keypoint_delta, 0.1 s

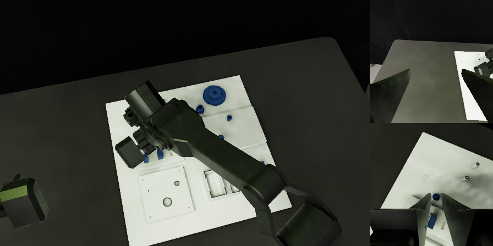R -77 704 316, -30 88 36, 77 0 63, 18. L -294 478 124, -20 64 74, 96 -1 27, 85. Camera 760, 1 90 44, 100 -1 0

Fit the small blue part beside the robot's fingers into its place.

R511488506492500497509499510
